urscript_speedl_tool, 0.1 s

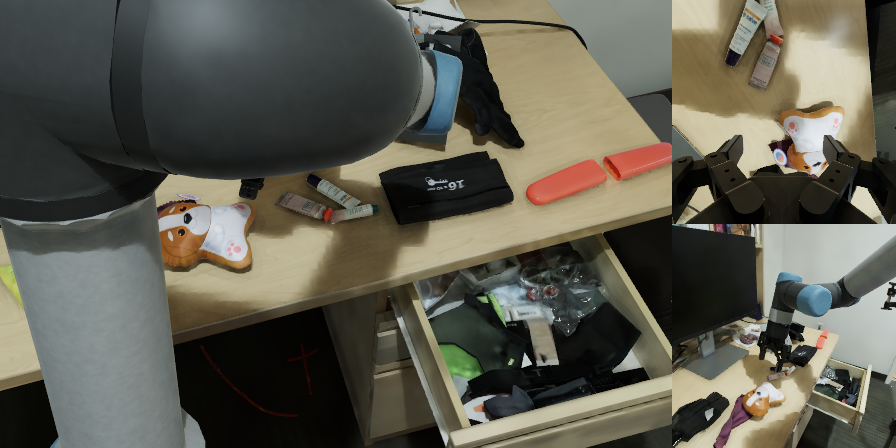R -106 742 698, -26 96 1, -7 -1 -100, 85. Camera 851, 0 78 63, 100 0 0

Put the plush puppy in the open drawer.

speedl(in_tool([-0.076, 0.091, 0.053, 0.05, -0.01, -0.06]), a=5)
rq_move(0)
